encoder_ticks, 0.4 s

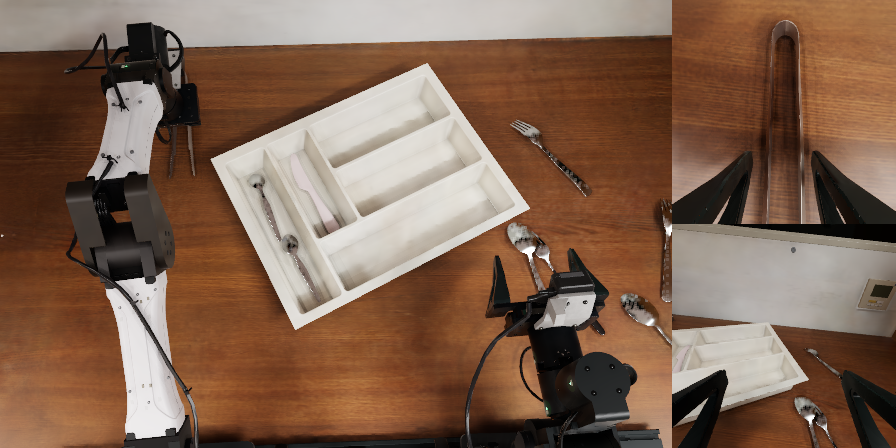R joints 3 1 2 -5 0 -6, 243 -238 196, 100 4 -8, 4 -99 10, 94. L joints 4 152 137 -51 0 0, 601 301 18, 38 3 -93, 8 -100 0, 49. Camera 27 35 894, 37 -2 -93, -3 -100 0
2076,2060,2072,1987,2052,1978,94,2090,3776,3607,1472,2044,2053,49

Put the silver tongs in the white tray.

2076,2060,2072,1987,2052,1978,94,2090,3778,3611,1469,2044,2053,0
